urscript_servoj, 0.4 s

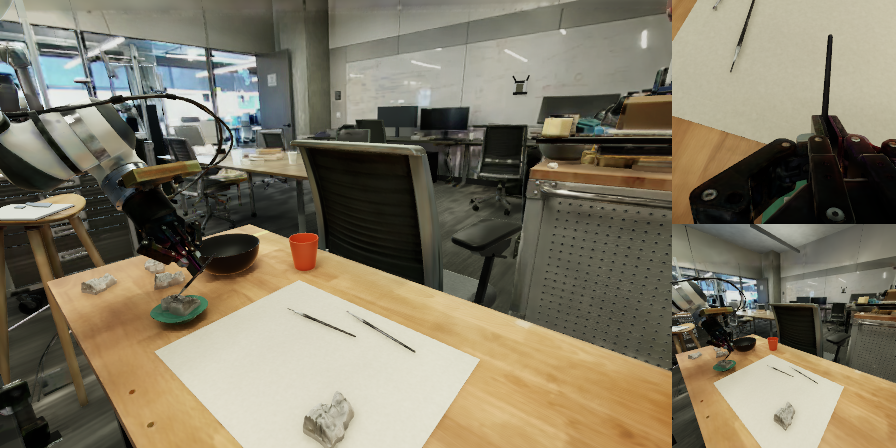R joints 19 16 11 -131 -55 121 -38, 479 106 124, 21 -65 -73, -95 -30 0, 4. Camera 240 -468 387, 70 64 -31, 67 -74 -2
servoj([0.3295, 0.2785, 0.1861, -2.2823, -0.9536, 2.1094, -0.6571])
rq_move(243)

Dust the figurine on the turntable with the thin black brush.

servoj([0.3107, 0.2739, 0.1737, -2.2873, -0.9425, 2.1221, -0.6534])
rq_move(254)
